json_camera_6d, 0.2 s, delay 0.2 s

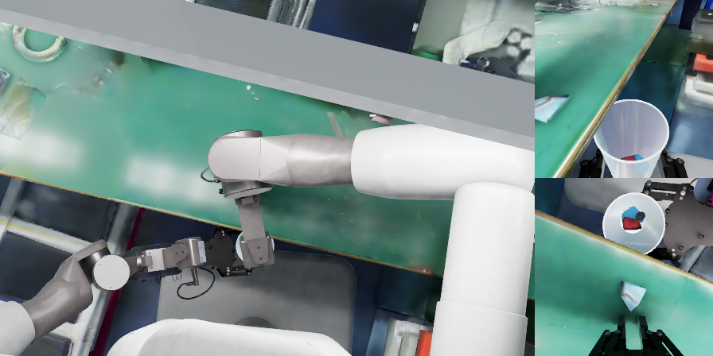R -37 12 1114, -1 11 99, -99 15 -2, 15. L -26 129 1178, 94 -9 33, 15 98 -16, 56. Camera 1113, 0 -15 -99
{"right": {"position": [-0.037, 0.012, 1.114], "rotation": [0.153, 0.982, -0.110, -0.988, 0.152, -0.023], "gripper": 0.015}, "left": {"position": [-0.026, 0.129, 1.178], "rotation": [0.307, -0.197, -0.931, 0.148, 0.976, -0.157], "gripper": 0.056}}

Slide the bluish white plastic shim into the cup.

{"right": {"position": [-0.035, 0.029, 1.111], "rotation": [0.153, 0.982, -0.110, -0.988, 0.152, -0.023], "gripper": 0.016}, "left": {"position": [-0.025, 0.129, 1.177], "rotation": [0.307, -0.195, -0.932, 0.148, 0.977, -0.156], "gripper": 0.043}}
